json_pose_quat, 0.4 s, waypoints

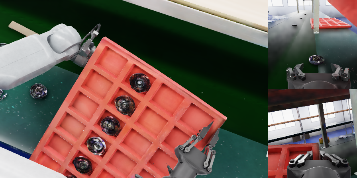R 384 -285 192, 97 -21 -8, -23 -95 -20, 19. L 473 -77 30, -3 -93 -36, -100 3 0, 79. Camera 38 -222 984, 41 17 -90, 39 -92 0
{"right": {"position": [0.384, -0.285, 0.192], "rotation": [0.006, 0.719, -0.151, 0.679], "gripper": 0.019}, "left": {"position": [0.473, -0.077, 0.030], "rotation": [0.405, 0.573, -0.592, 0.395], "gripper": 0.079}}

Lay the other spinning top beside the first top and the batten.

{"right": {"position": [0.386, -0.285, 0.195], "rotation": [0.009, 0.718, -0.149, 0.680], "gripper": 0.000}, "left": {"position": [0.472, -0.104, 0.026], "rotation": [0.402, 0.580, -0.589, 0.393]}}
